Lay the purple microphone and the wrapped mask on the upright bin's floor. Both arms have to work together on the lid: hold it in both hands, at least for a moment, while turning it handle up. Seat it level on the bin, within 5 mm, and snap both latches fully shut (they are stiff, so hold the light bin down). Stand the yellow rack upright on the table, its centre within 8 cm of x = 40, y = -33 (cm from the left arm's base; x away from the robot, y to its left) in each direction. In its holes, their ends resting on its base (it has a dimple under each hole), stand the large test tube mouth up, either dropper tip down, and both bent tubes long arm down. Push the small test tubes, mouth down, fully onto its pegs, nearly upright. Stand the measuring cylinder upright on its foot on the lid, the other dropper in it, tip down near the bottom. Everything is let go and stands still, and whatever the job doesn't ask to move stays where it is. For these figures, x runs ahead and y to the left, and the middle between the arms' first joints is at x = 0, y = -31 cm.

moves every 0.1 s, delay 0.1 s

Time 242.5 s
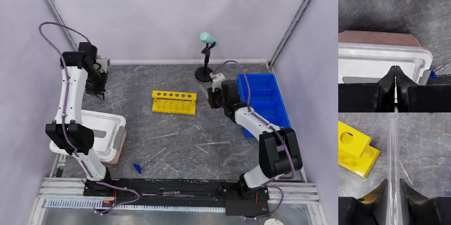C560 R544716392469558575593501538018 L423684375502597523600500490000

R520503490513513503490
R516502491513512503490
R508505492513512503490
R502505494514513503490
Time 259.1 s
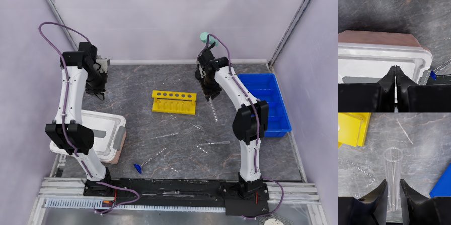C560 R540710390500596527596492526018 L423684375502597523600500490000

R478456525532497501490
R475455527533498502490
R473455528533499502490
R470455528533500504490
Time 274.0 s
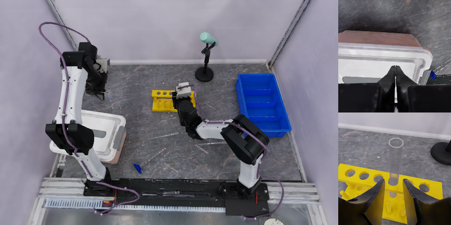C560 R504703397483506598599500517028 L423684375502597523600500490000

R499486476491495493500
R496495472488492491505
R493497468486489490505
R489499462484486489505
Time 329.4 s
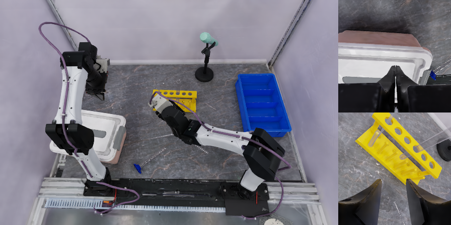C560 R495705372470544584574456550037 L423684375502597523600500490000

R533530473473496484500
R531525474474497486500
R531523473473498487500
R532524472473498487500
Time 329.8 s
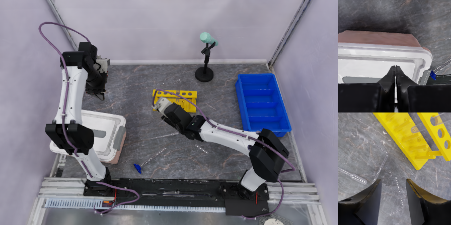C560 R502712365472566570565460564037 L423684375502597523600500490000

R533524471472499487500
R534525469472500486500
R535527466470500486500
R534529464469501485500
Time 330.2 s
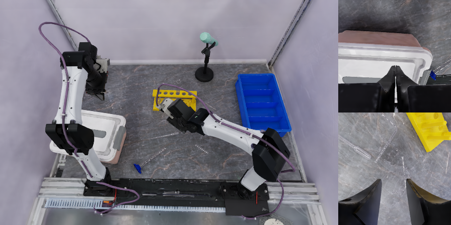C560 R509715359476582552560470574037 L423684375502597523600500490000

R535531463468501485500
R534531462468502485500
R534528461468503485500
R532526463471503486500
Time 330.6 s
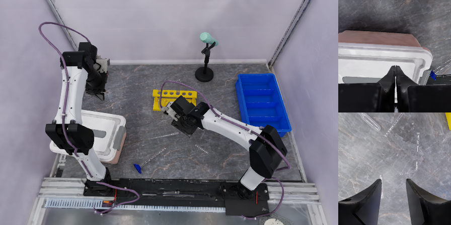C560 R516719351484594530557484580037 L423684375502597523600500490000

R528525466475503488500
R526523470479503489500
R521523476484503491500
R519525481487503491500
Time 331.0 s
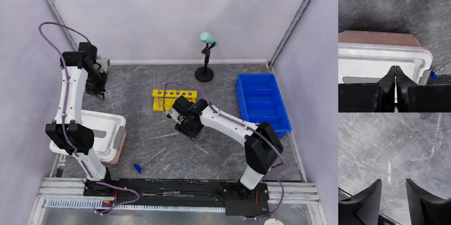C560 R520723345489598513558495582037 L423684375502597523600500490000

R517526484489503492500
R517527485490503492500
R516527486491503492500
R514526489493503493500
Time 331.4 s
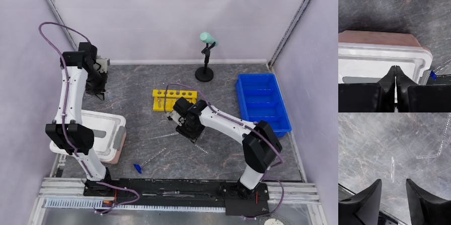C560 R522726343490599508558499582037 L423684375502597523600500490000

R513526490494503493500
R513523491494503493500
R512520491494503494500
R512517492494503494500
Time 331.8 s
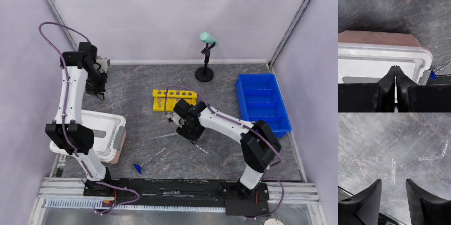C560 R522728342491599508558499582037 L423684375502597523600500490000

R512516491494502494500
R513516491494503493500
R513516490494502493500
R512515491494502494500
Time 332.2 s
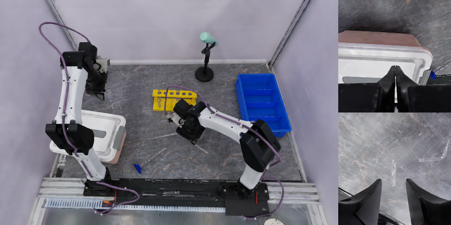C560 R522729342492599507558499581037 L423684375502597523600500490000

R510509494496502495500
R506503497498501497500
R504499498
R503499498
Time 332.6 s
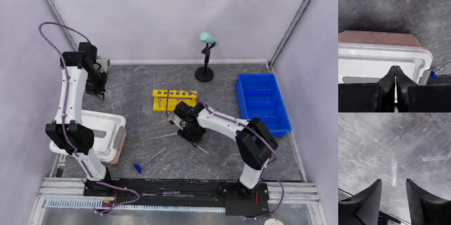C560 R524733341495600503560501580037 L423684375502597523600500490000

R502499499
hold
hold
hold
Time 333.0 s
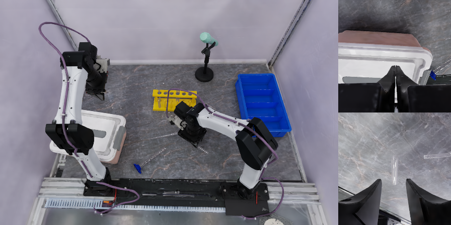C560 R525733340497600502560501580037 L423684375502597523600500490000

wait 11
R499503502
R499507502
R498514503
R498518503
R498519503
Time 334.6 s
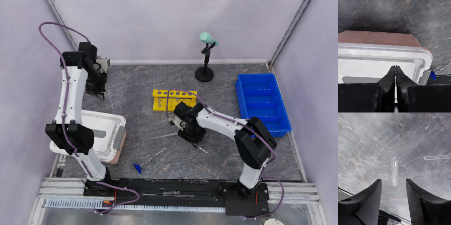C560 R525734340497600501560501580037 L423684375502597523600500490000

R500520501
R501517500501500501500
R501516500
R502515500
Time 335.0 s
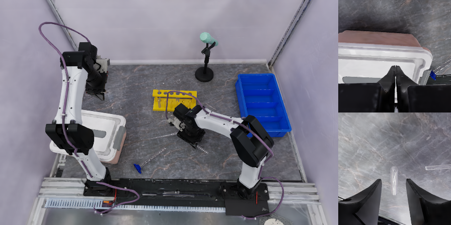C560 R524738341497600502560501580037 L423684375502597523600500490000

R501515500
R501514500
R502512499
R502510500
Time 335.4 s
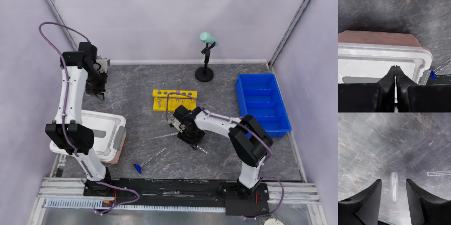C560 R524741341496600502560501580037 L423684375502597523600500490000

R502508499
R503508499
R503507498
R504506498
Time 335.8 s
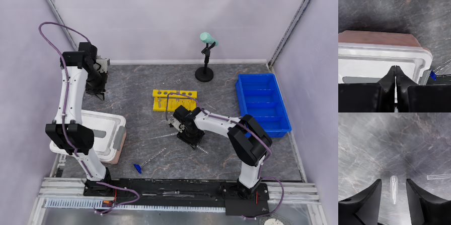C560 R524742341495600503560501580037 L423684375502597523600500490000

R504506497
R504506497
R503505498
R501502500
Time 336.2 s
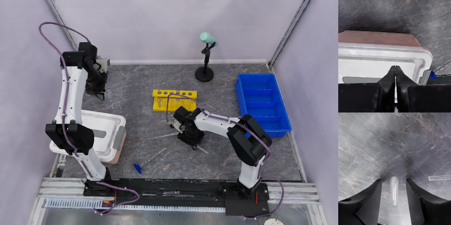C560 R524743341496600502560501580037 L423684375502597523600500490000

R501502500
R501502500500500500463
R501502500500500500463
R501502499500500500475
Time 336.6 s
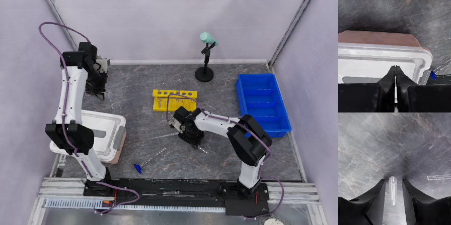C560 R525743341497600503560499580018 L423684375502597523600500490000

R499502498499500501490
R500502498499500501490
R499502498499500501490
R499502498
R499502498
R500502498
R499502498
R499502498
R499502498
R500502498
R499502498
R500497498
R500491498
R499479498500500501490
R498466499501500501490
R492455505507500503490
R484446512513500506490
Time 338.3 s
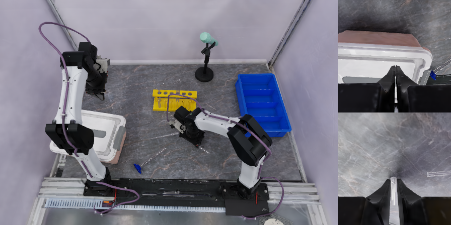C560 R526741341498600502560499580010 L423684375502597523600500490000

R479445517520501508490
R476447518524502508490
R475451519526503508490
R473451523528505510490
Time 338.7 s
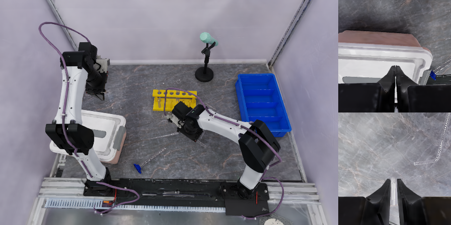C560 R521730345494598517559490580010 L423684375502597523600500490000

R470449528530506512490
R468447530531507514490
R467444532532508516490
R466443532532508517490
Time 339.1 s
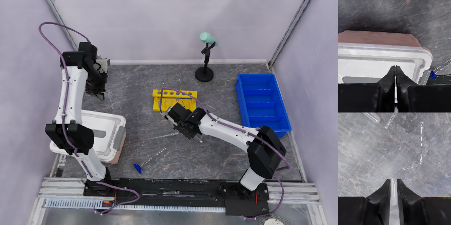C560 R516722350490592539562475575010 L423684375502597523600500490000

R467442532532509518490
R467442532531510519490
R468442532531511520490
R470441531530511520490
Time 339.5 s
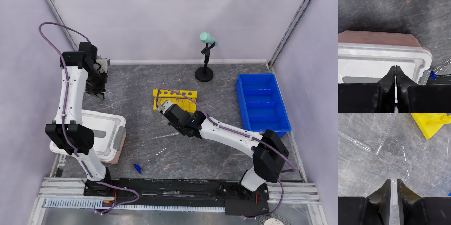C560 R509713357485579560568464564010 L423684375502597523600500490000

R471441531530512521490
R472442530529512522490
R474444530529512523490
R475448530528512523490
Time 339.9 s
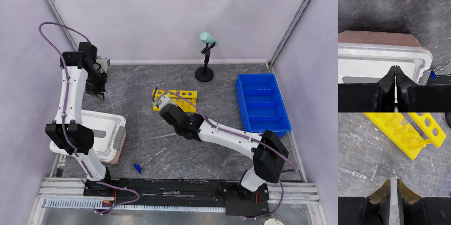C560 R503704365482561578576459550010 L423684375502597523600500490000

R478455530526513523490
R480462529525513522490
R482470531523512521490
R484475531522512520490
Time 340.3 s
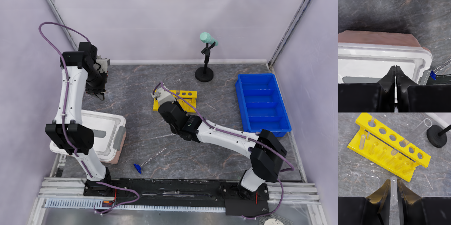C560 R497695373483539590587464532010 L423684375502597523600500490000

R487478533522512521490
R491479534522513523490
R496483534522513524490
R500485535521513525490
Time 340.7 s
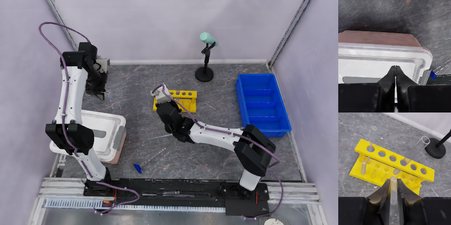C560 R493696382487522597594472519010 L423684375502597523600500490000

R502486532520512524490
R502486529519511524490
R502483518515508519490
R502485513513506517490
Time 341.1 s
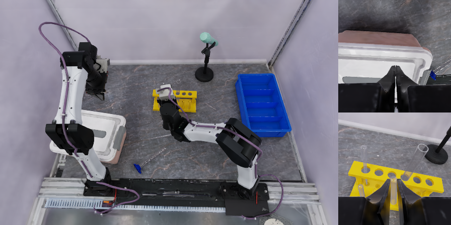C560 R494699391496507600599485505010 L423684375502597523600500490000

R502487510511505514490
R501489509509504512490
R501496507506503509490
R501496504505501507490
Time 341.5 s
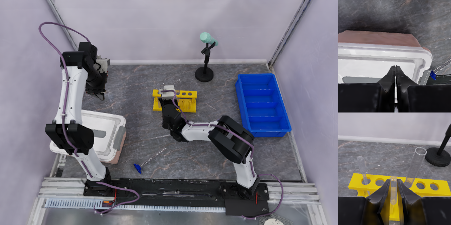C560 R494700394500499600600494499010 L423684375502597523600500490000

R500495502505501506490
R500498502504500505490
R499499501503500504490
R499500501503500504490
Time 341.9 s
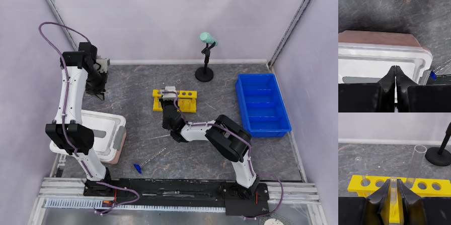C560 R495701395502497600600497498010 L423684375502597523600500490000

R499499501503500504490
R499498501503500504490
R499497500502500503490
R499494500502500503490
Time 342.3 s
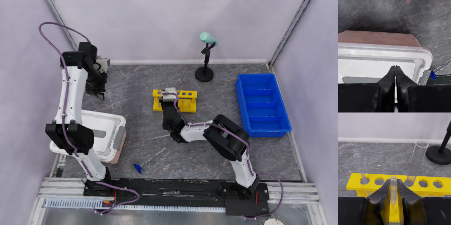C560 R495703395502497600600497498010 L423684375502597523600500490000

R499493500502500503490
R499492500503500503490
R499492500503500503490
R499493500502500503490
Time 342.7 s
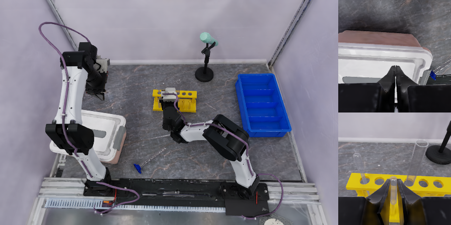C560 R495703395502496600600498498010 L423684375502597523600500490000

R499495500
R499497500
R499498500
R499498500
R499498500
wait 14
R500499501
hold
R501499501
hold
R501500501
hold
hold
hold
hold
R502500501
R501501500
R501503500
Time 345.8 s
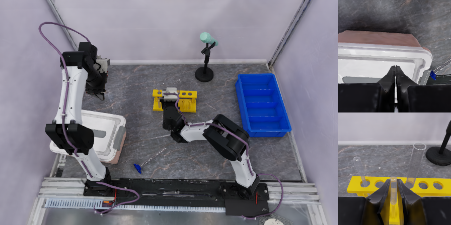C560 R495702396502495600600500497010 L423684375502597523600500490000

R501504499
R501505499
R501507499
R501509498
R502510498
R502513498
R502516498
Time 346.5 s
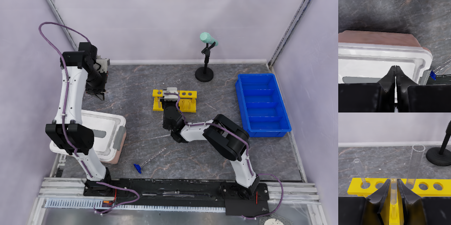C560 R495701396503494600600501497010 L423684375502597523600500490000

R502518498
R502521498499499497490
R502523498498499497490
R501525498498499497490
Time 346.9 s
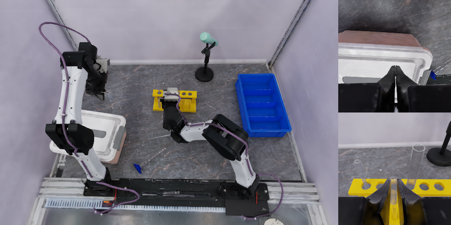C560 R495702396503493600600502497010 L423684375502597523600500490000

R501523498498499497490
R500522499498499497490
R500521498499499497490
R500519498499499497490
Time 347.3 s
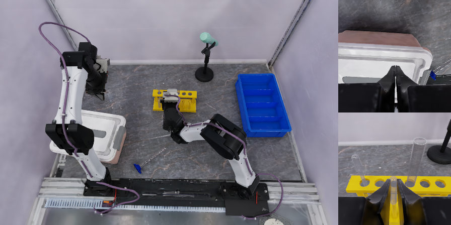C560 R495704396503494600600502497010 L423684375502597523600500490000

R501517498499499497490
R501515498498499497490
R501514498498499497490
R501515498498499497490
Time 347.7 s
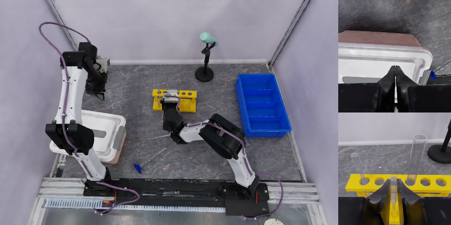C560 R495705396503493600600502497010 L423684375502597523600500490000

R501515498498499497490
R501514498498499497490
R501511498499499497490
R500504499
hold
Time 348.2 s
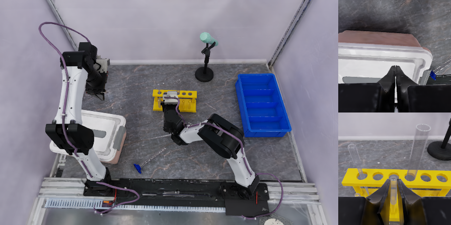C560 R495709396502495600600500498010 L423684375502597523600500490000

hold
hold
R500501500
R499504500
R499507500
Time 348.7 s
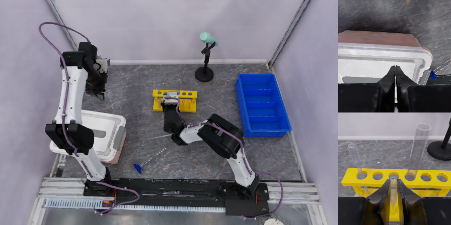C560 R495709396502495600600500498010 L423684375502597523600500490000

R500510500
R500509500
R500508500
R500508500
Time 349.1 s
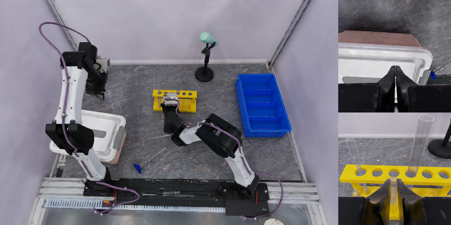C560 R495712396502495600600499498010 L423684375502597523600500490000

R500507500
R500508500
R500508500
R500507500
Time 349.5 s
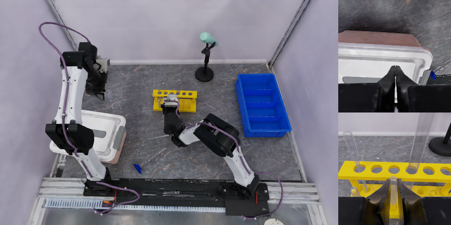C560 R495714396502495600600499498010 L423684375502597523600500490000

R500508500
R500508500
R500508500
R500508500
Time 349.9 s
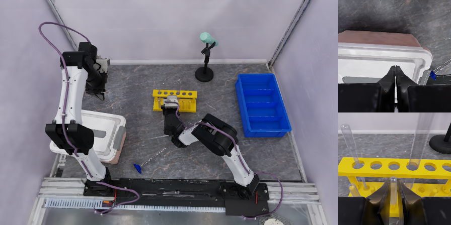C560 R495717396502495600600499498010 L423684375502597523600500490000

R500508500
R500507500
R500508500
R500508500
